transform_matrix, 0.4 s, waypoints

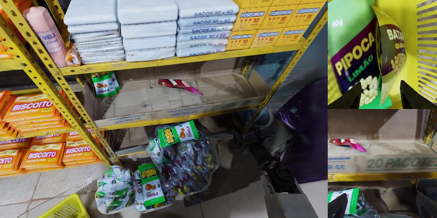R 496 -274 641, 97 17 -17, 18 -98 0, 84. L 89 569 102, 41 -25 -88, 48 -76 43, 48. Base. Camera 164 59 1227, 60 0 -80, 0 -100 0
right matrix: 0.165 0.175 0.971 0.496 0.031 -0.985 0.172 -0.274 0.986 0.001 -0.167 0.641; gripper: 0.084
left matrix: 0.778 0.479 0.407 0.089 0.599 -0.762 -0.246 0.569 0.192 0.435 -0.880 0.102; gripper: 0.048
base: 0.000 0.000 0.000

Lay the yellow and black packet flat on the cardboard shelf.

right matrix: 0.167 0.176 0.970 0.496 0.031 -0.984 0.173 -0.273 0.985 0.001 -0.170 0.642
left matrix: 0.777 0.470 0.419 0.092 0.604 -0.745 -0.284 0.561 0.179 0.474 -0.862 0.099; gripper: 0.049
